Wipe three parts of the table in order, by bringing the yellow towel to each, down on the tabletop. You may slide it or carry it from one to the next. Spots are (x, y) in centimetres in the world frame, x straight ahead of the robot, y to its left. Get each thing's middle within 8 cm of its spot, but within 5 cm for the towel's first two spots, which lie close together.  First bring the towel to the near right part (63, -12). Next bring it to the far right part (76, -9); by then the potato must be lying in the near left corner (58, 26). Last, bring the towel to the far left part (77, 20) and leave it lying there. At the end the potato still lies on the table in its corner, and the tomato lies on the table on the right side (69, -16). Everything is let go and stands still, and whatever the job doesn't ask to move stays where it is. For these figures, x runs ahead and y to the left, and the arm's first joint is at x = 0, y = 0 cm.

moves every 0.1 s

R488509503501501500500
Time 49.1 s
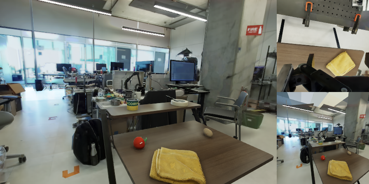C510 R632490336476596487426473439089e664396230

R477518506502502499500
R476519507502502499500
R468523508503502499500
R464525510503503499500
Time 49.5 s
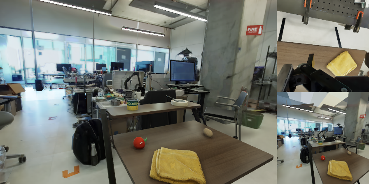C510 R626496338478597489425476438089e662395233

R460528512504504500500
R457530512504504500500
R457531512504504499500
R458531512504505499500
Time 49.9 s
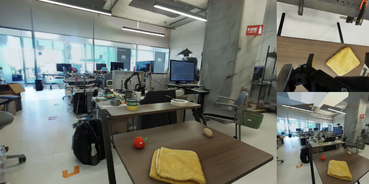C510 R615505340479598493423480439089e658394238

R458530512503505499500
R458530512503505499500
R458530513504504500500
R458531513504504500500
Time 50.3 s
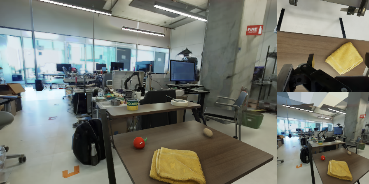C510 R603513343481598497422483440089e653394246

R458532513504505499500
R459532513504505499500
R458531513503505499500
R457531514503504500500
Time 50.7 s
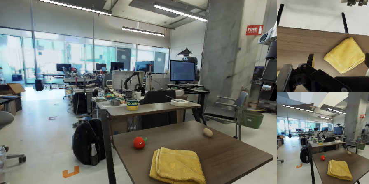C510 R592523345483598501420487442089e645394254

R457530516503504500500
R456530518504504499500
R456531518504505499500
R455531517504505499500
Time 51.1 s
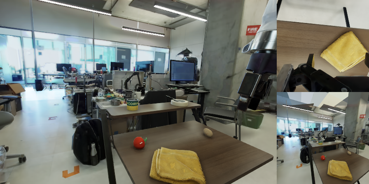C510 R581532348484599505418490444089e636397263

R455531517504504499500
R456532518504504499500
R457531518504504499500
R457532518504504499500
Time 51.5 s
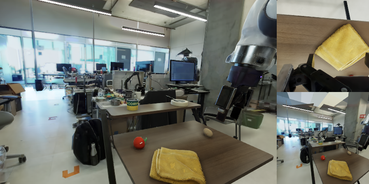C510 R569540350485599508416492446089e627401271

R457532519505504498500
R457532519505503498500
R457532519505503498500
R460530519505503498500
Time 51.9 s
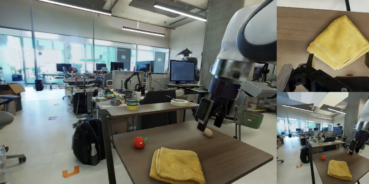C510 R559548352487598511415494448089e618407277

R465527519505503498500
R471522518504503498500
R479515515504502499500
R483511514504502499500
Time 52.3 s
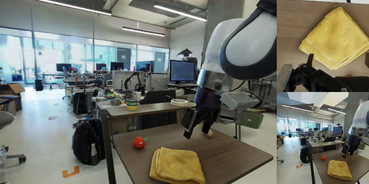C510 R550556355488598514414497450089e609413280

R486509513504502499500
R487507512503501499500
R487507510503501500500
R488506510503501500500
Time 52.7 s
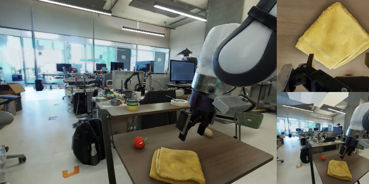C510 R547559356489598515413498450089e606416281

R489506509503501500500
R489506509503501499500
R489506509503501499500
R491504508503501499500
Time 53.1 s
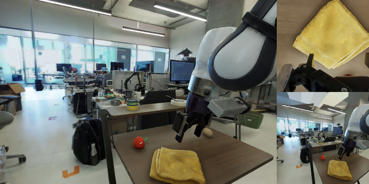C510 R544560357489598516413499451089e604418282

R494502507
R496500507
R497499507
R498499507
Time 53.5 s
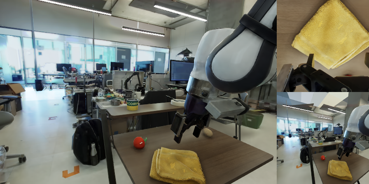C510 R544561357490598517413499451089e603419282

R498499506
R498500505
R498500503
R499500501
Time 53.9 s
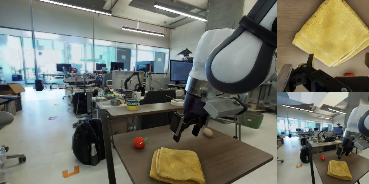C510 R543561359490598518413500451089e602419282

R499500501
hold
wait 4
R498514502
R496529505
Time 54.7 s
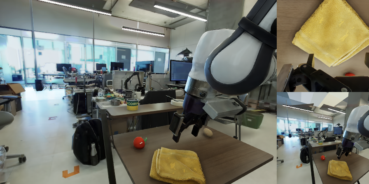C510 R543561359490598518413500451089e602420282

R495534506
R493543508
R491547509
R489549510
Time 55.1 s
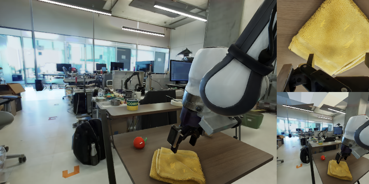C510 R542573360492598519413503450089e596428286

R490538508499501503500
R491535507499501503500
R493533505498502503500
R493531503498502503500
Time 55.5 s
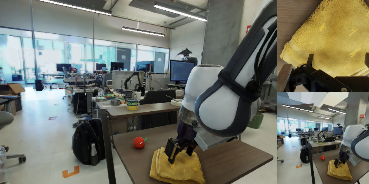C510 R541583362492598520413503450089e593436290

R494530502498502503500
R494521502498502503500
R495512501498502503500
R508507507498502503500
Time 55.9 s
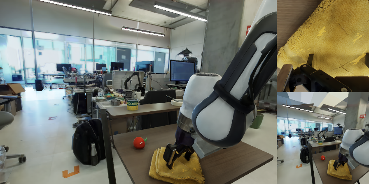C510 R541589363491598520413502450089e592441292

R522507511498502502500
R535507517498502502500
R544508520
R539508513
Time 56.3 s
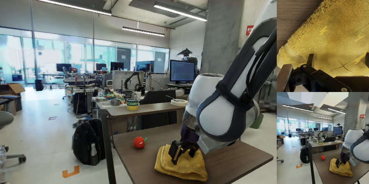C510 R548589370491597521412502453089e596441296

R541507511497499501500
R542507509497498501500
R537507504497498500500
R542507505497498500500
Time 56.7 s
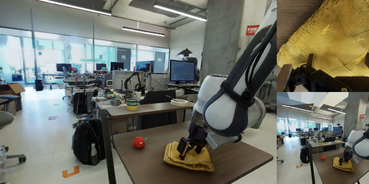C510 R557589376490597521412501453089e601441301

R545506505496498500500
R540506502496498500500
R541506502496498500500
R539506501497498500500
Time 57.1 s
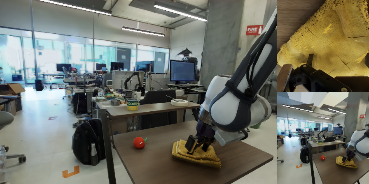C510 R566590381490597521412501453089e606441305

R536505500497497500500
R532505498497497499500
R528505496497497499500
R524505494497498500500
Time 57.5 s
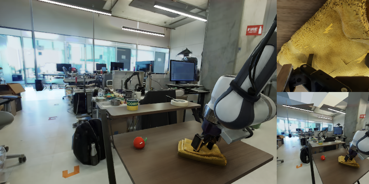C510 R574590385490597521412501453089e611441308

R521505492497498500500
R520505492497498500500
R520505492497497500500
R519505492497497500500
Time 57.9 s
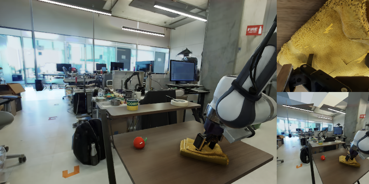C510 R577590386490597521412501453089e613441309

R520505492497498500500
R518505492497498500500
R515505490497498500500
R512505489497497500500
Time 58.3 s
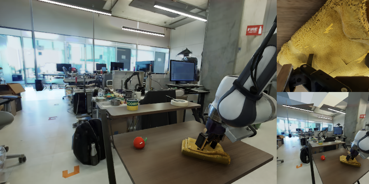C510 R579590387490597521412501453089e615441309

R511505488497497500500
R510505488497498499500
R510505488497498499500
R509505488497498499500
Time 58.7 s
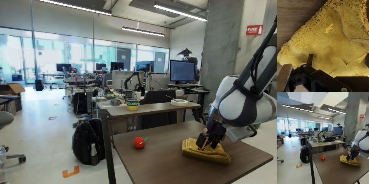C510 R579590387490597521412501453089e615441310

R509505488497498500500
R509504488497498500500
R509504488497498500500
R508504488497499499500
R508504489497499499500
